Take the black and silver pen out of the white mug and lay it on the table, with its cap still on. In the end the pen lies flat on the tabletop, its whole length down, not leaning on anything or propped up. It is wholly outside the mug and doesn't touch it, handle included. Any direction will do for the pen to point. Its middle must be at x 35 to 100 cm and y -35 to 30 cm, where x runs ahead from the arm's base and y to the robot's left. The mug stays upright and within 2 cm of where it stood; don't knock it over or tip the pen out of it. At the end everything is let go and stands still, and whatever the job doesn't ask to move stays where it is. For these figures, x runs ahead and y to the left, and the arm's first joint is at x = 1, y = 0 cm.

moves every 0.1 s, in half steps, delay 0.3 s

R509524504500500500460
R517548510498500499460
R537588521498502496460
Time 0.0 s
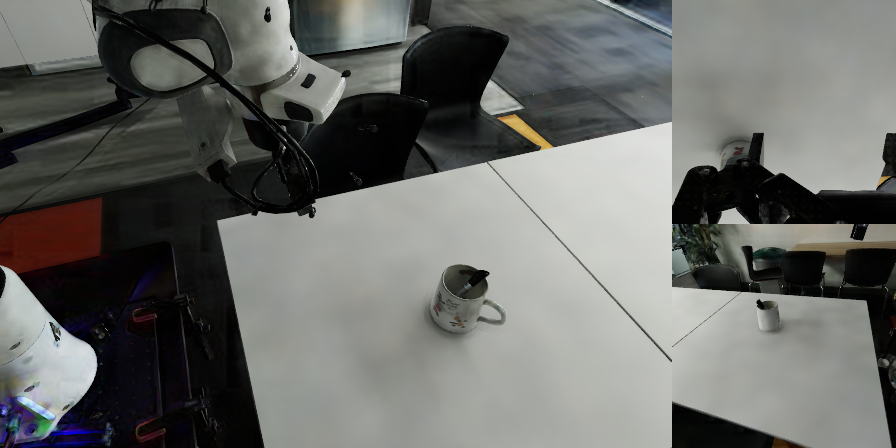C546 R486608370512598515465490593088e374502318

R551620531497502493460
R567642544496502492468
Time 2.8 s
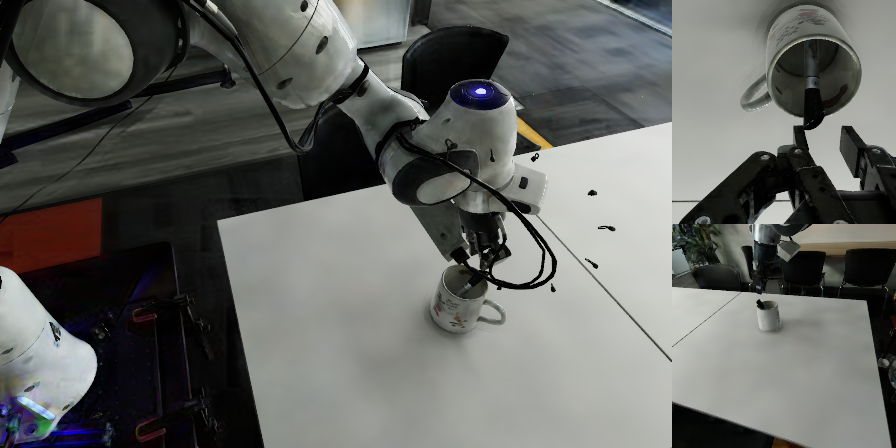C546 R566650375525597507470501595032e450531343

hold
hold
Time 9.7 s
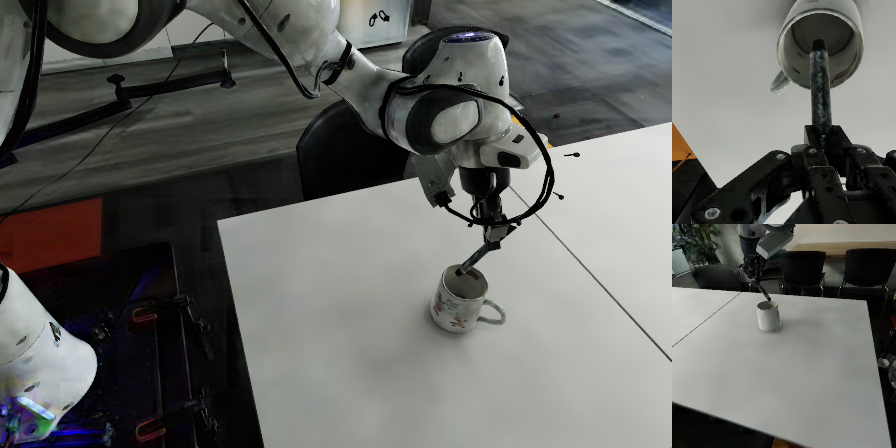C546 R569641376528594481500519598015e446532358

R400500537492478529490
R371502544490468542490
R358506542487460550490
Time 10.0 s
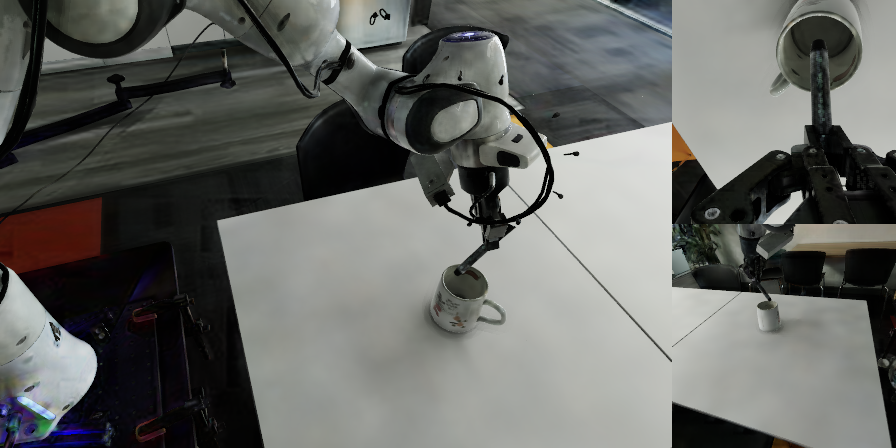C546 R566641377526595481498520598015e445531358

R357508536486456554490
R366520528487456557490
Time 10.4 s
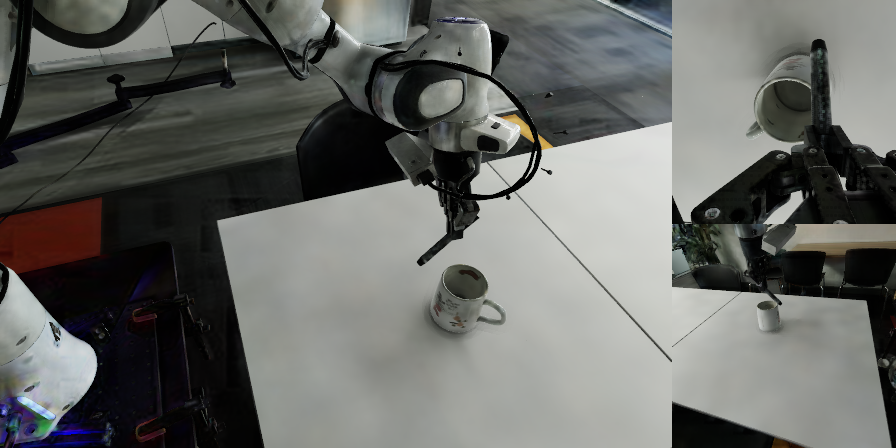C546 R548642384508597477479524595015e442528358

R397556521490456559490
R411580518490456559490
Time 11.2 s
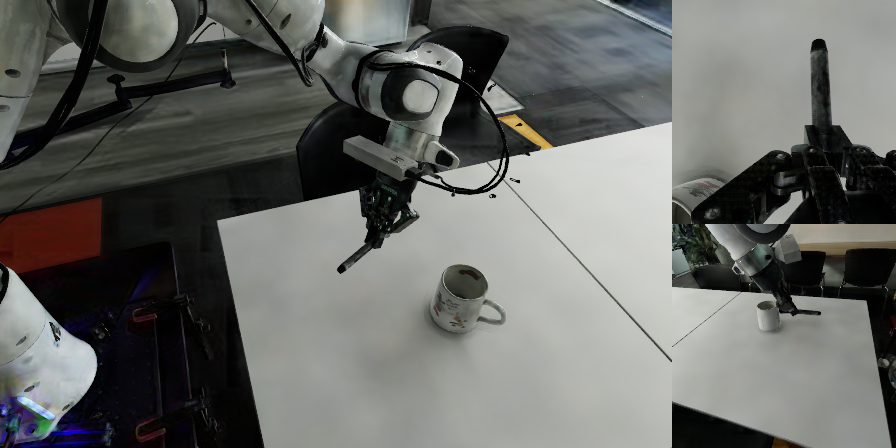C546 R517656387469585458434513574015e446538364

R499612504500488514490
R505590503501492508490
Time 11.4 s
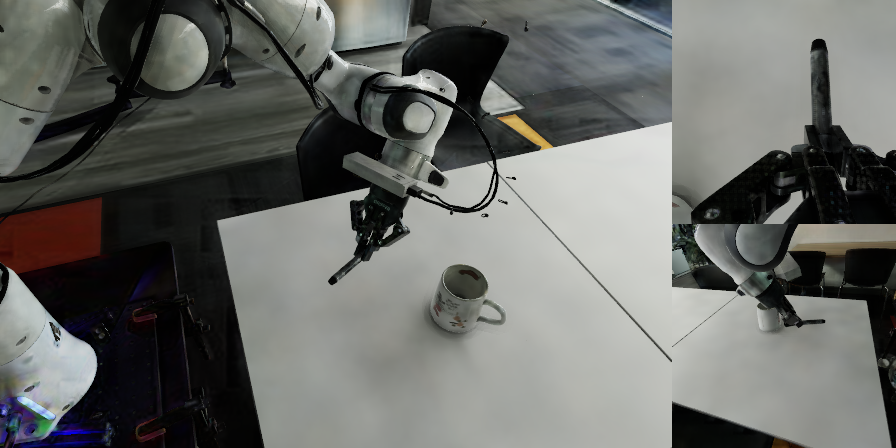C546 R513665387463580454428506569015e450546367

R507576505504494505490
R510560507503496502490
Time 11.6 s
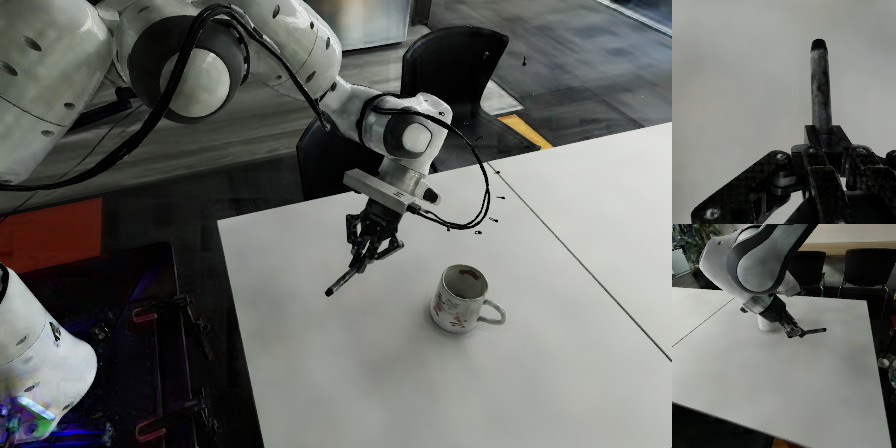C546 R511674387460578451425503566015e453554369

R510550507
R510538507504496501490
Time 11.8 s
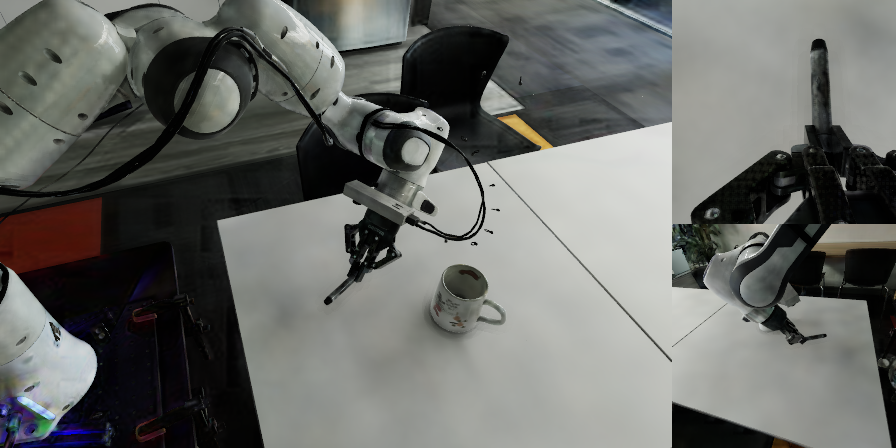C546 R510680387459576450424502565015e454559370

R510530507504496501490
R509524509504496501490
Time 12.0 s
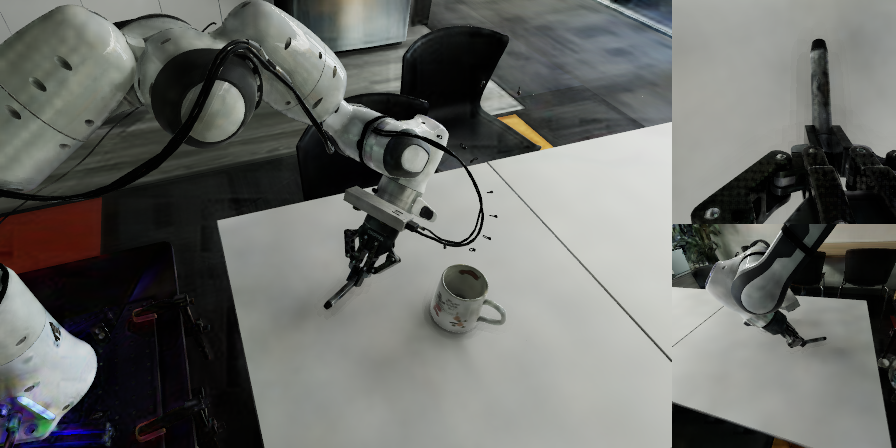C546 R510683386458576450424502565015e455562370

R507522507504496501490
R505520506504496501490
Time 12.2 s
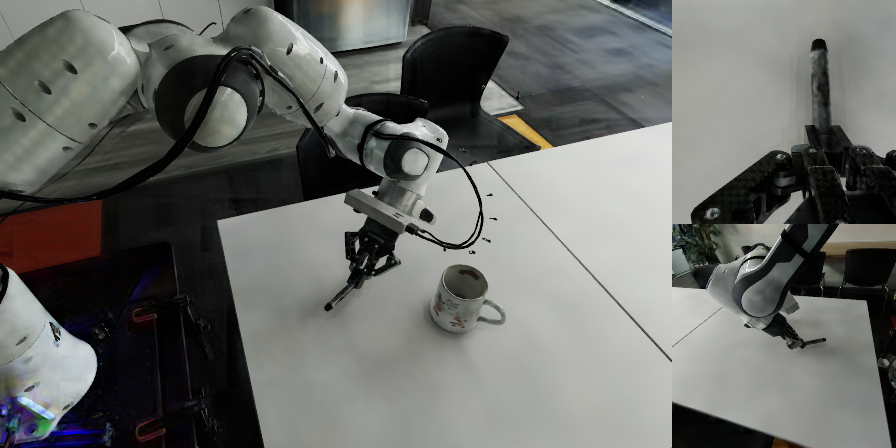C546 R510685387458576450424502565015e455563370

R504520505
R504520505
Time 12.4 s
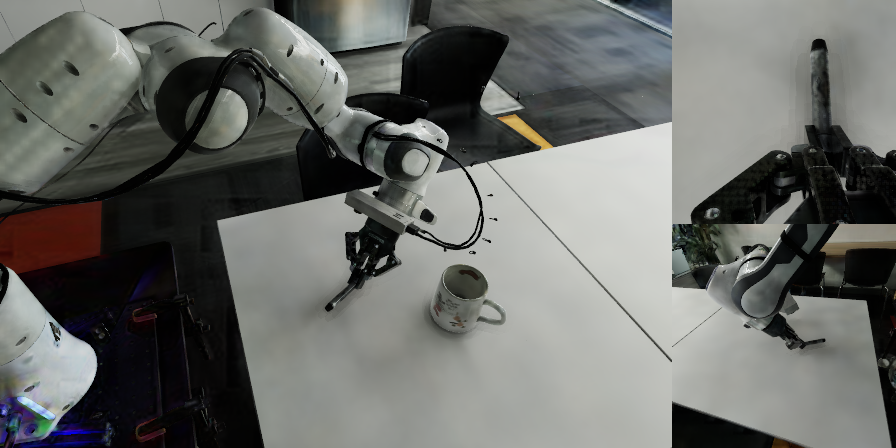C546 R511685387459576450424502565015e455564370

R504516505
R504512505
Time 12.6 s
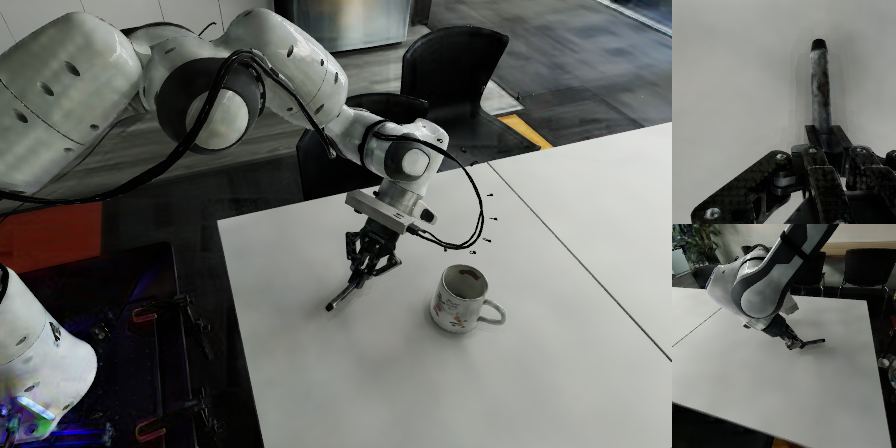C546 R511685387459576450424501565015e455564370

R502504504
hold
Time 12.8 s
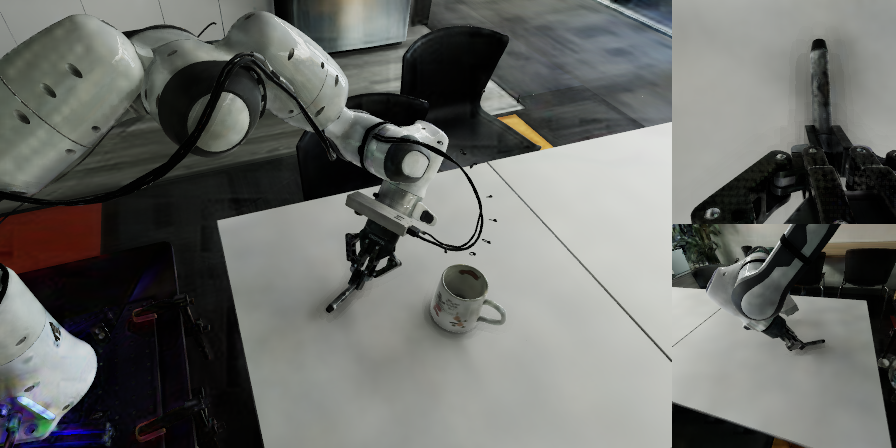C546 R511687387459576450423501564015e455565370

hold
hold
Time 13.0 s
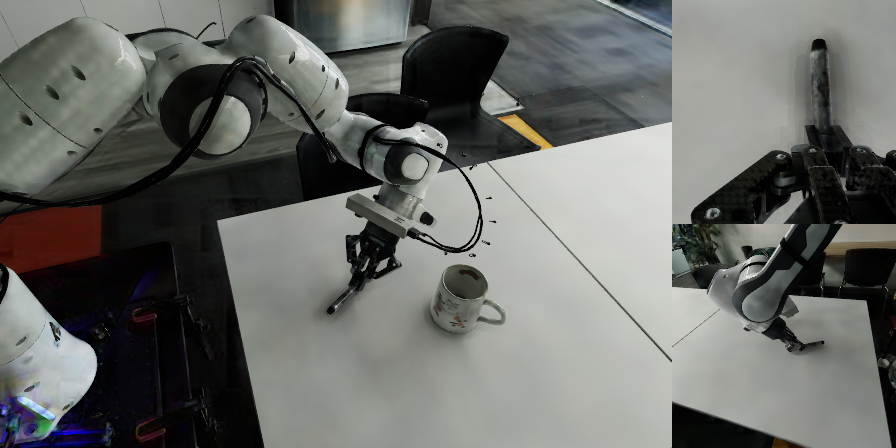C546 R511688387459577450423500564015e456566371

hold
hold
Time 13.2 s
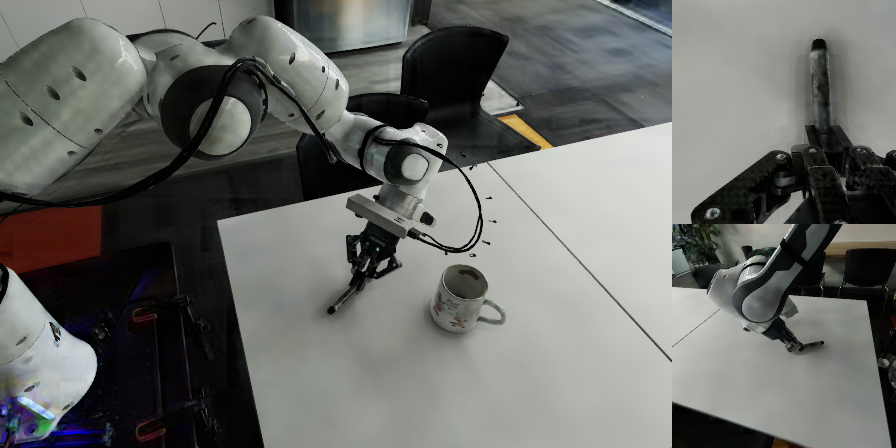C546 R512688387459577450423500564015e456566371

hold
R500498497
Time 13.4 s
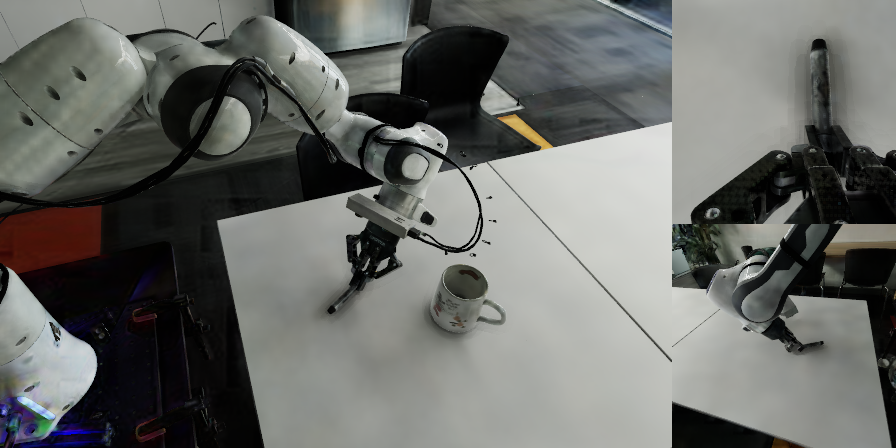C546 R512688388459577451423500564015e456566371

R500498497
R500498497
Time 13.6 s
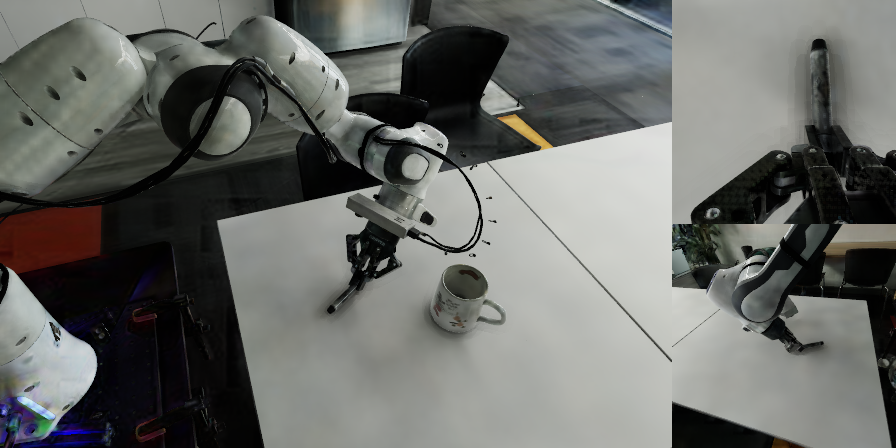C546 R512688388459577451423500564015e456566371

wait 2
R498496499500500500540
R498496499500500500540
R498496499500500500540
R497496500500500500540
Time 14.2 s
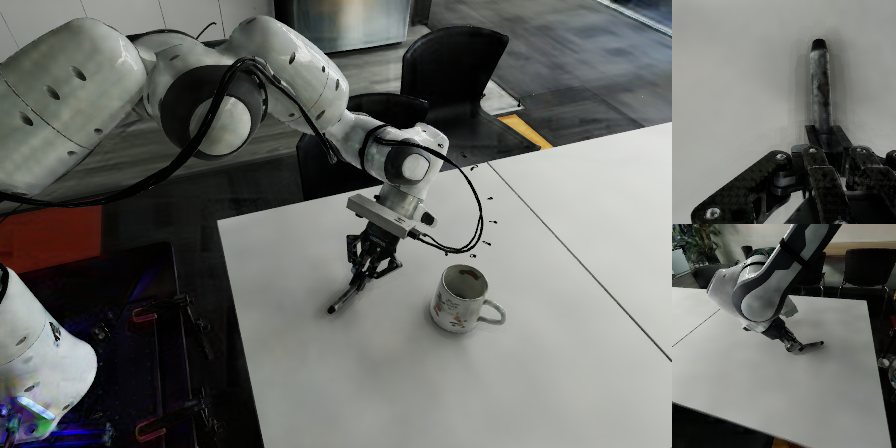C546 R512688387459577451423500564016e456566370

R499478502500500500540
R500458503500500500540
